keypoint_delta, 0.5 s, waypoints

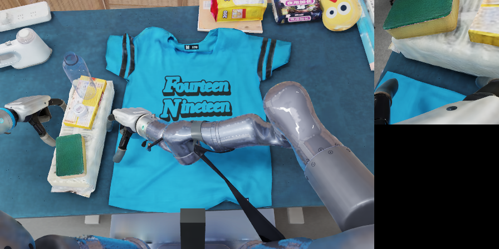R -206 816 313, -57 67 -47, -30 36 88, 102, tips 13 60 148, 11 155 151, -5 80 82, -21 78 76, -36 78 70. L -378 834 371, 55 79 -26, 4 29 96, 101, tips -8 62 146, -3 157 152, 12 75 84, 26 81 77, 40 82 66. Camera 867, -1 91 41, 100 2 0

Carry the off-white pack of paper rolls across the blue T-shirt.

R476496494504495496495496493 L528498501513493499505495498
